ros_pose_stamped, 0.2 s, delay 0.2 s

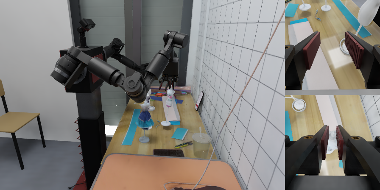R 518 -108 296, 11 51 -85, 97 -22 0, 13. L 468 253 164, -29 -77 -57, -94 35 0, 43. Camera 448 -1217 640, -9 93 -34, 99 10 0
right_pose: {position: {x: 0.5176, y: -0.1080, z: 0.2958}, orientation: {x: -0.752, y: -0.599, z: -0.213, w: 0.172}}
right_gripper: {position: 0.0133}
left_pose: {position: {x: 0.4683, y: 0.2534, z: 0.1644}, orientation: {x: 0.504, y: -0.730, z: 0.264, w: 0.379}}
left_gripper: {position: 0.0434}

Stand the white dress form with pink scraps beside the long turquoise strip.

right_pose: {position: {x: 0.5013, y: -0.0812, z: 0.3033}, orientation: {x: -0.747, y: -0.606, z: -0.210, w: 0.176}}
right_gripper: {position: 0.0000}
left_pose: {position: {x: 0.4685, y: 0.2533, z: 0.1642}, orientation: {x: 0.503, y: -0.730, z: 0.264, w: 0.378}}
left_gripper: {position: 0.0447}
